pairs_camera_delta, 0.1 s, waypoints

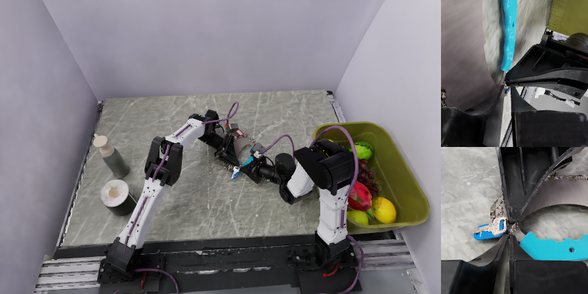R 89 86 978, -82 -27 51, 53 -69 48, 3. L 62 60 993, 85 51 13, 38 -41 -83, 10. Camera 881, -2 -57 -82

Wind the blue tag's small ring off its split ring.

R: position x=-1 y=+0 z=-1 rotation rx=+0.1 ry=-0.2 rz=+0.1 grip=-3 | L: position x=-1 y=+0 z=+0 grip=-10
